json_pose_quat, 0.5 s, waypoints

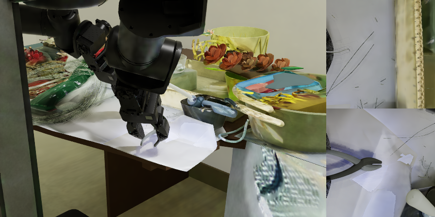R 128 -140 37, 54 31 -79, 51 -86 1, 37. L 249 64 37, 53 4 -85, 6 -100 -1, 1. Camera -598 -873 500, 68 65 -35, 69 -72 0
{"right": {"position": [0.128, -0.140, 0.037], "rotation": [0.083, -0.911, -0.250, -0.317], "gripper": 0.037}, "left": {"position": [0.249, 0.064, 0.037], "rotation": [0.012, -0.961, -0.028, -0.274], "gripper": 0.001}}

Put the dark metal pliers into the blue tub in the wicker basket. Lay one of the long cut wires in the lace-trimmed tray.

{"right": {"position": [0.123, -0.142, 0.056], "rotation": [0.085, -0.911, -0.249, -0.317], "gripper": 0.000}, "left": {"position": [0.262, 0.060, 0.060], "rotation": [0.010, -0.960, -0.030, -0.279], "gripper": 0.000}}
